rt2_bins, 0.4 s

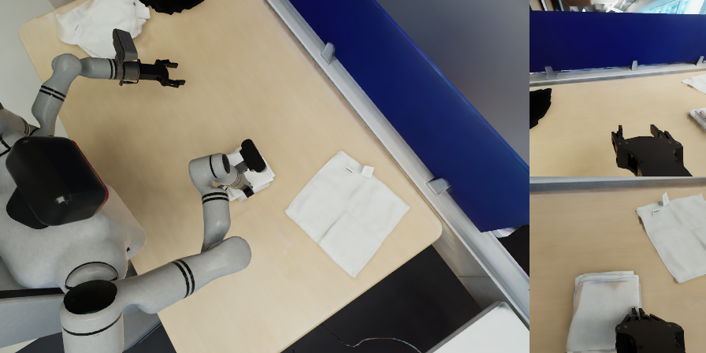R 378 -92 43, 25 -4 -97, -16 -99 0, 9. L 420 333 141, 78 -20 -59, -26 -96 -2, 64. Camera 235 -344 1069, 19 23 -96, 77 -63 0

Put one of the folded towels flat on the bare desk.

0 130 136 162 130 138 128 255 128 128 128 128 128 128 0
